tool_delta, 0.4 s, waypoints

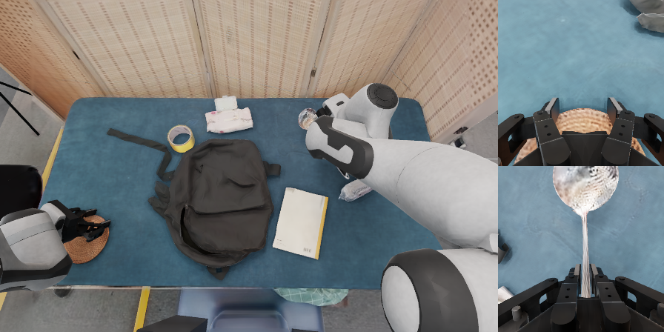R 244 778 427, -9 98 18, 87 -1 49, 11. L -502 866 204, 31 83 47, 83 1 -56, 58. Camera 888, -1 91 41, 100 1 0

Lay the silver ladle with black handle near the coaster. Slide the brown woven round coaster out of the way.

R502500500500500500489 L466512476498501502500
